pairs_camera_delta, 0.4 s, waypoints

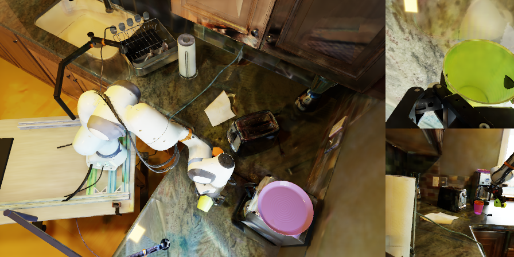R 64 348 1186, -18 65 73, 89 42 -16, 70. Camera 1281, 2 -45 -89

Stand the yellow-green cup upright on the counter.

position x=+6 y=-38 z=+7 rotation rx=+28.8 ry=+2.3 rz=-11.0 grip=-40
